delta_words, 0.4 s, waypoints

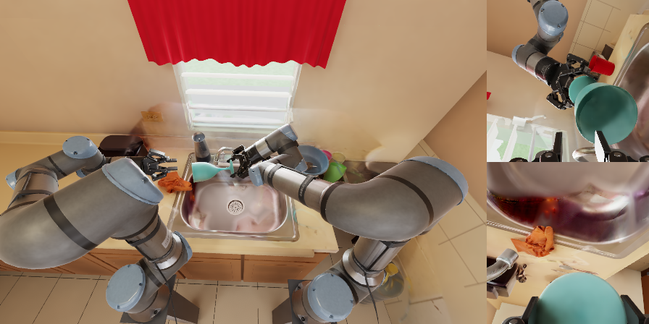R -54 677 563, -78 63 -8, 22 15 -96, 78. L -277 601 523, 96 17 21, -9 94 -34, 34. Camera 911, 1 74 67, 100 -1 0

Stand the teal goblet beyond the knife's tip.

R right 0 tipaway 0 close 40 L right 70 down 13 away 13 tipnear 1 close 1
